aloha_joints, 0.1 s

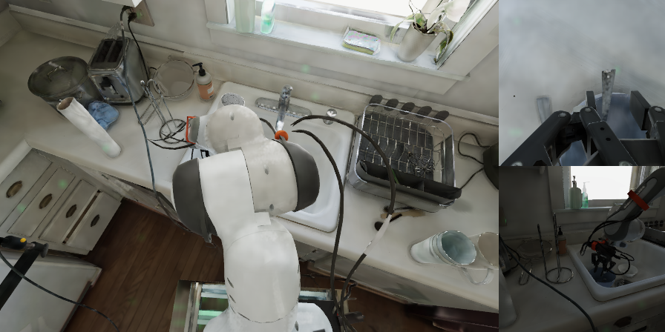R joints 10 31 5 -116 18 155 75, 615 178 -40, 11 21 -97, 96 22 15, 40. Camera 97 35 815, 45 2 -89, 4 -100 0
[0.172, 0.541, 0.083, -2.017, 0.320, 2.701, 1.308, 0.46]

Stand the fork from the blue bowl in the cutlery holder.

[0.171, 0.547, 0.085, -2.014, 0.323, 2.706, 1.310, 0.45]
